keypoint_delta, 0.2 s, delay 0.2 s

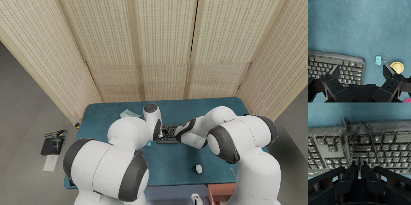R 245 1016 613, -2 92 40, -100 0 -3, 1. L -10 924 514, 8 100 6, -98 9 -16, 85. Camera 1077, -2 75 66, 100 3 0

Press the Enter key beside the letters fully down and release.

R501502502495500500504500500 L500500500496500499505499501
